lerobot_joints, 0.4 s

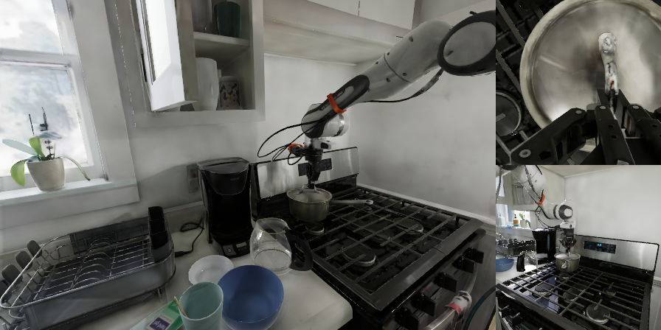R joints 15 22 -16 -104 10 126 115, 647 12 180, 2 5 -100, 86 -51 -1, 13. Camera 53 673 481, 85 -48 -23, -50 -86 -4
{"j1.pos": 14.9, "j2.pos": 22.0, "j3.pos": -16.2, "j4.pos": -103.7, "j5.pos": 10.2, "j6.pos": 125.9, "j7.pos": 115.2, "grip.pos": 14}

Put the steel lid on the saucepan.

{"j1.pos": 14.5, "j2.pos": 22.5, "j3.pos": -15.9, "j4.pos": -103.7, "j5.pos": 10.3, "j6.pos": 127.0, "j7.pos": 114.6, "grip.pos": 0}
